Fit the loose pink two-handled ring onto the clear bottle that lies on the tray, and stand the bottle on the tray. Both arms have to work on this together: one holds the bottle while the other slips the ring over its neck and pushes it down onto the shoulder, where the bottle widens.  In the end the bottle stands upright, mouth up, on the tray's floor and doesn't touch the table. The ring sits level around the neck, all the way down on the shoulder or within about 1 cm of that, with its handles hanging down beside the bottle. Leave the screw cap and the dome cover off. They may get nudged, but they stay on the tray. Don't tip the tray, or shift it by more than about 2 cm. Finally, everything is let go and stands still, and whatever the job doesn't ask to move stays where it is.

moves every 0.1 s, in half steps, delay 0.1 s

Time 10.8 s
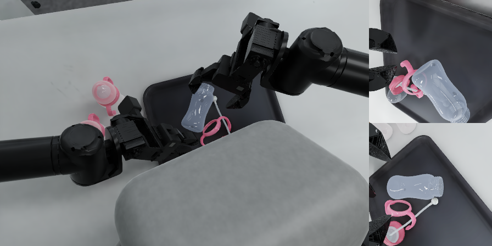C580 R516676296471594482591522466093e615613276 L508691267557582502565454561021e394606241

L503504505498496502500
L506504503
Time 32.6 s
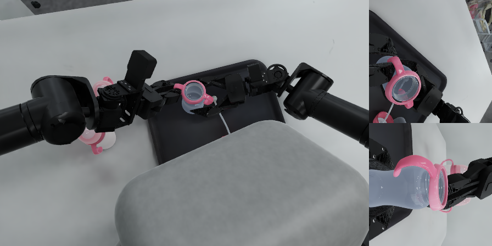C580 R501694301405525483482499598059e612634259 L496680307556571542573481435010e392598241

R503508496 L500508500
R503508496 L500508500
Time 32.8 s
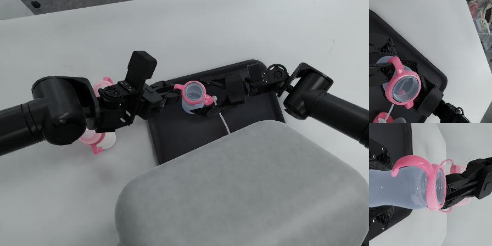C580 R501694301405525483482499598059e612634259 L496680307556571542573481434010e392598241

R503508496 L502510500
R503508496 L502510500
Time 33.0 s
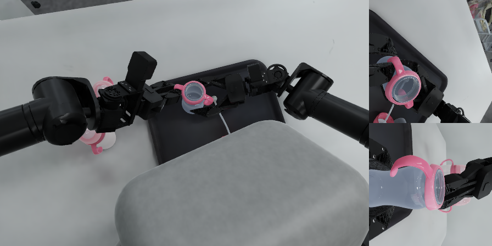C580 R501694301405525483482499598059e612634259 L496681307556571542573481435010e393598241

R503508496 L502508500
R503508496 L502508500
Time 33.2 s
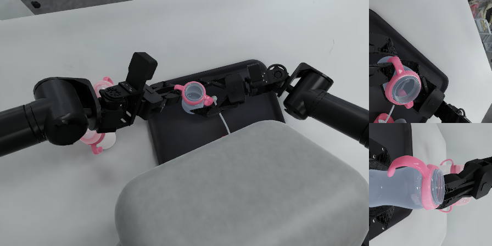C580 R501694301405525483482499598059e612634259 L496682307556571542573481435010e393599241

R503508496 L502508500
R503508496 L502508500
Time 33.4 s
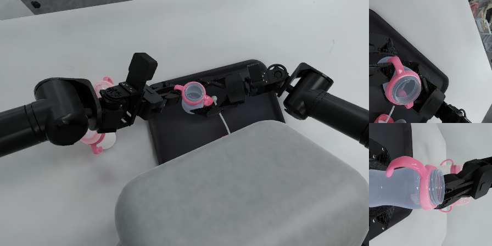C580 R501694301405525483482499598059e612634259 L496683307556571542573481435010e393599242

R503508496 L502508502
R503508496 L502508502
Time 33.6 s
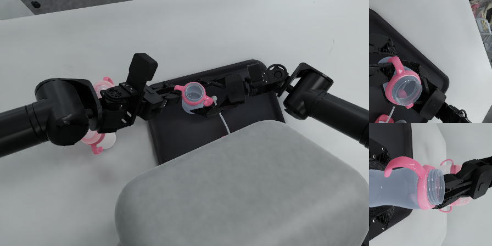C580 R501694301405525483482499598059e612634259 L496683307556571542573481435010e393599242

R503508496 L502508500
R503508496 L500508500
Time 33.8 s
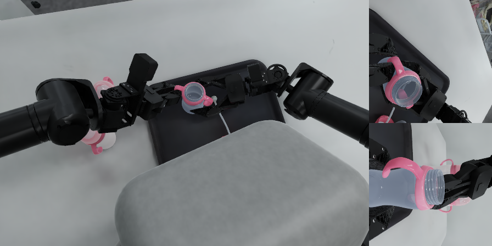C580 R501694301405525483482499598059e612634259 L496684307556571542573481434010e393600242

R503508496 L500506500
R503508496 L500506500
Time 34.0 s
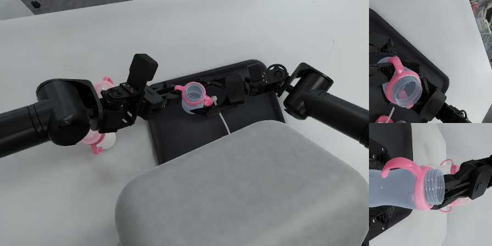C580 R501694301405525483482499598059e612634259 L496684307557571542573481434010e393600242

R503508496 L498504500
R503508496 L498504498
R503508496 L498504498
R503508496 L498504498
R503508496 L498504498
R503508496 L498504498
R503508496
R503508496
R503508496
R503508496
R503508496
R502504498 L498502502500500500514
R500500500500500500490 L497502504500500500508
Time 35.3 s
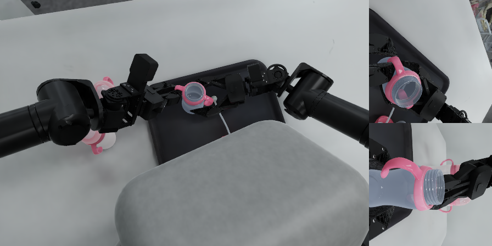C580 R501694301405525483482499598059e612634259 L496684308556571542573481434013e393600242

R500502500500500500535 L491492496500500500506
R500502500500500500535 L488482488
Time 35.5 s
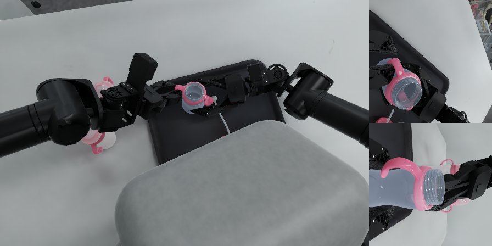C580 R501694301405525483482499598060e612634259 L495684307556571542573481434017e393599241

R502500500500500500531 L484476487
R498492502502500502516 L485468493
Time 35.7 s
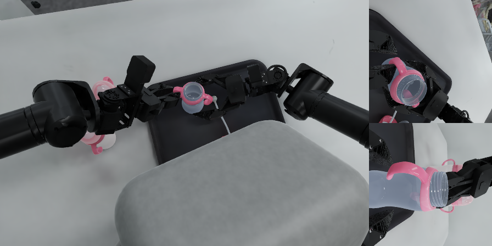C580 R502695301405526483483500598089e612634259 L493683305556572541573481434017e392598239

R509488504 L489468496
R521488506 L492468499
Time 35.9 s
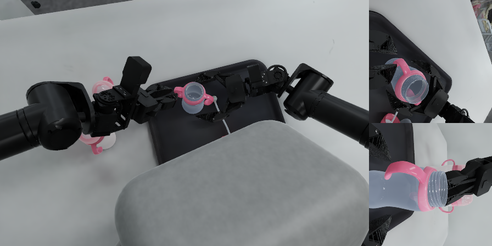C580 R502694301405526483482500598093e612633259 L492681304556572541573481435017e390597238

R529488509 L494466501
R527488509 L494468501
